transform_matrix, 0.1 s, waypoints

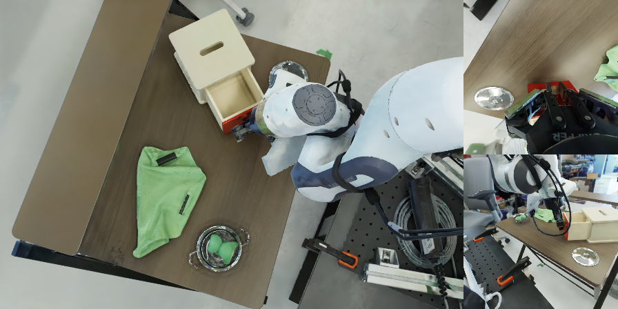R 601 -25 55, 32 -2 -95, 54 83 16, 24. Camera 499 255 1102, 10 -19 -98, -89 -46 0
matrix: -0.779 0.540 0.318 0.601 0.564 0.826 -0.022 -0.025 -0.275 0.162 -0.948 0.055; gripper: 0.024

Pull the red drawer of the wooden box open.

matrix: -0.779 0.535 0.326 0.601 0.559 0.829 -0.025 -0.025 -0.284 0.163 -0.945 0.055; gripper: 0.000
